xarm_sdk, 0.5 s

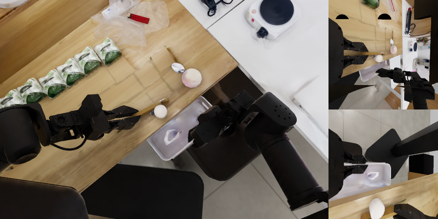R 264 -208 -60, -34 37 -87, 70 71 3, 3. L 310 -13 24, 36 -61 -70, -83 -56 7, 14. Camera 173 -184 855, 20 9 -98, 12 -99 -7
right.set_servo_cartesian([263.8, -207.7, -60.4, 178.1, -29.8, 136.1])
right.set_gripper_position(23)
left.set_servo_cartesian([310.2, -12.5, 24.4, 174.5, -45.0, -52.1])
left.set_gripper_position(111)

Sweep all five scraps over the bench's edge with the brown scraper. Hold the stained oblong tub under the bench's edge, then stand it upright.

right.set_servo_cartesian([264.2, -208.3, -60.2, 178.1, -29.7, 136.1])
right.set_gripper_position(0)
left.set_servo_cartesian([254.1, -48.5, 34.3, 173.7, -44.8, -51.9])
left.set_gripper_position(0)
